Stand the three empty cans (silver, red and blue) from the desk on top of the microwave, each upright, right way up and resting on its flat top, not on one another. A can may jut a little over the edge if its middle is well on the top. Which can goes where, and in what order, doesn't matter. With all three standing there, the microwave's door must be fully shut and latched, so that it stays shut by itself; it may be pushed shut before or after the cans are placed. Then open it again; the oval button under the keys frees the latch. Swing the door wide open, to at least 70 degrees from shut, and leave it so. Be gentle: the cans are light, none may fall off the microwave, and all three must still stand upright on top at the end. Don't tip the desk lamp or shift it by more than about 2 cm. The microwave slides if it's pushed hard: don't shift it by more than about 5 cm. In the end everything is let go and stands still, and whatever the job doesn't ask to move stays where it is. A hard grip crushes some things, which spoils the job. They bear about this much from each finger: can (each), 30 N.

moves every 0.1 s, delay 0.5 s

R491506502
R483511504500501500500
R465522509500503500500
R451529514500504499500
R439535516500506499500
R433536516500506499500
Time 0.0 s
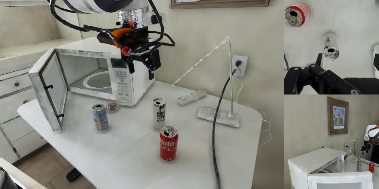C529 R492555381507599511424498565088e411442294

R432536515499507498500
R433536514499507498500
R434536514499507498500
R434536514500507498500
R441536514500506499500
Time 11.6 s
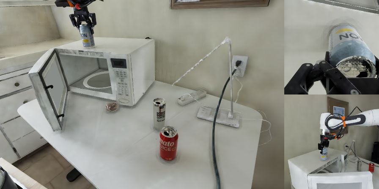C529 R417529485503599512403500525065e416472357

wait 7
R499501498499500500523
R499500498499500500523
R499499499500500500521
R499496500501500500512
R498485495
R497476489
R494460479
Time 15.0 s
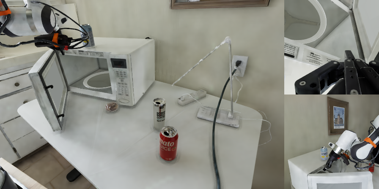C529 R382552472486583555402499478000e411452334

R500494507
R500496506
R500498504
R500500503
hold
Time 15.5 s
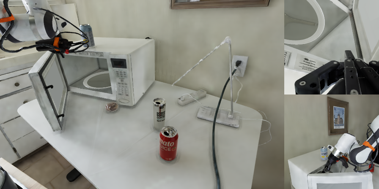C529 R381554473486582555403499477000e410454337

hold
hold
hold
hold
R499499503
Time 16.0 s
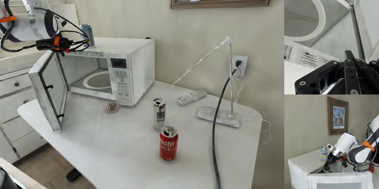C529 R381553475486581557403499477000e410454338

R498498507
R497498511
R497498514
R496498514500500500500
R496498514501500500500
R496498514501499501500
R496497514502499501500
R496496514503499501500
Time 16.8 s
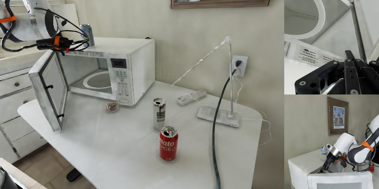C529 R380552478486580558403499477000e410455339

R495495514503499502500
R495494516504499502500
R497493519505500502500
R499493518504500502500
R500500500500500500500
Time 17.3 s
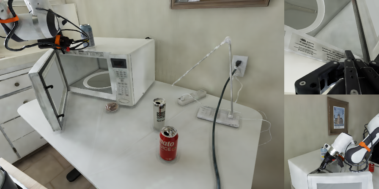C529 R378551482485579559403499477000e410457342

R500500500
hold
hold
R501500501
R501499502501500500500
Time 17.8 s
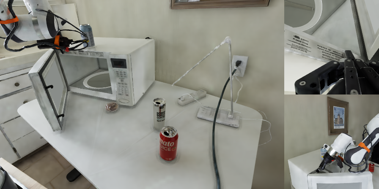C529 R376551483484578560403499476000e410458342

R501498504
R500498506
R500497509502500501500
R500496511503500501500
R500495514504500502500
R501494517505500502500
R501493520505500502500
R502491523506501502500
R503490526507501502500
R504489529507501502500
R506488531508501502500
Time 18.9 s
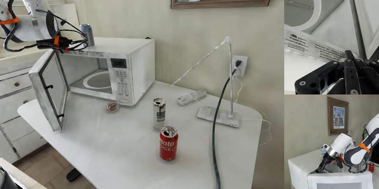C529 R375551483484578561403499476000e410458343

R507487533508501502500
R509487533508501502500
R510486535508501502500
R512485536508501502500
R512485537509502502500
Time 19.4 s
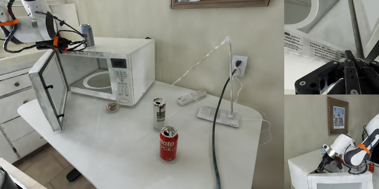C529 R373551484482576562403498475000e409458344

R513485538509502503500
R513485538509502502500
R500500500500500500500
R500500500
hold
